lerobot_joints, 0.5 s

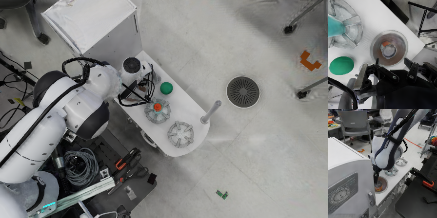R joints 5 72 9 -94 -4 167 -25, 571 183 49, -1 15 -99, -59 79 12, 88. Camera 391 -257 1376, 15 17 -97, 75 -66 0
{"j1.pos": 5.3, "j2.pos": 72.0, "j3.pos": 9.1, "j4.pos": -94.1, "j5.pos": -4.3, "j6.pos": 167.3, "j7.pos": -24.6, "grip.pos": 100}

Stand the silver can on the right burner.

{"j1.pos": 11.7, "j2.pos": 72.8, "j3.pos": 3.7, "j4.pos": -93.5, "j5.pos": -12.2, "j6.pos": 166.0, "j7.pos": -31.2, "grip.pos": 100}
